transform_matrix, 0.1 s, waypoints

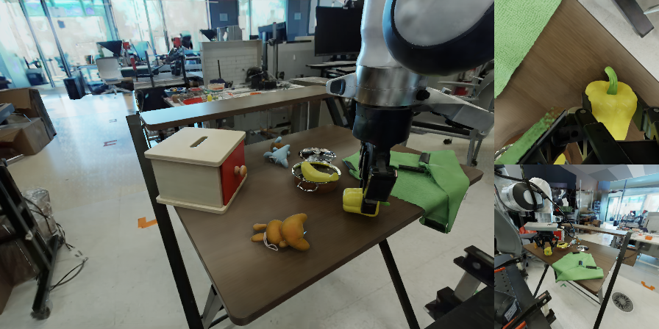R 499 151 29, -2 -1 -100, -78 63 1, 42. Camera 252 458 279, 84 -31 -45, -37 -93 -4
matrix: -0.627 -0.778 -0.018 0.499 -0.778 0.628 -0.013 0.151 0.021 0.006 -1.000 0.029; gripper: 0.042

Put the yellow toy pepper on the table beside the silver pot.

matrix: -0.641 -0.767 -0.005 0.500 -0.767 0.641 0.002 0.155 0.001 0.005 -1.000 0.027; gripper: 0.002
